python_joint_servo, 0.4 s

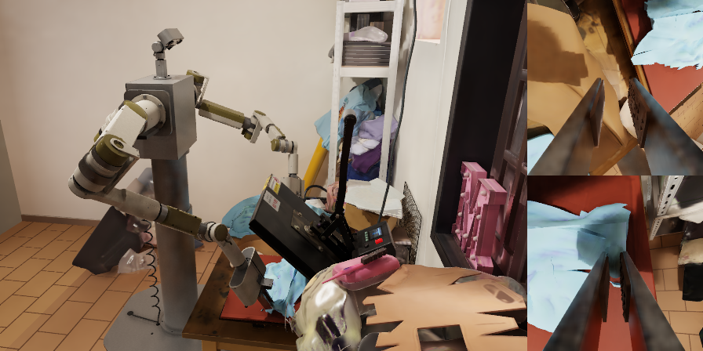R joints -43 13 -112 -137 -30 -111, 438 -466 113, 43 19 -88, -14 -95 -27, 9. L joints 22 78 -78 -81 56 -38, 493 -13 174, 2 -45 -89, -43 -81 40, 22. Camera 532 -1494 905, -10 93 -34, 99 10 0
right.servo_j([-0.757, 0.222, -1.947, -2.383, -0.522, -1.937])
right.gripper.move(0.009)
left.servo_j([0.378, 1.360, -1.365, -1.405, 0.977, -0.666])
left.gripper.move(0.022)

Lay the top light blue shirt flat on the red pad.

right.servo_j([-0.757, 0.213, -1.943, -2.368, -0.514, -1.953])
right.gripper.move(0.000)
left.servo_j([0.371, 1.339, -1.392, -1.404, 0.981, -0.676])
